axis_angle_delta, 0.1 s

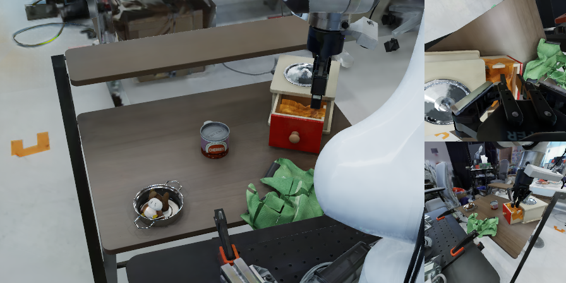R 606 -133 128, -19 10 -98, -88 43 21, 25. Camera -364 319 898, 74 -17 -65, -22 -98 0

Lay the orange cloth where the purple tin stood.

position: 0.0 0.0 -0.1; rotation: -0.35 -0.94 -0.02 0.2; gripper: 2.6
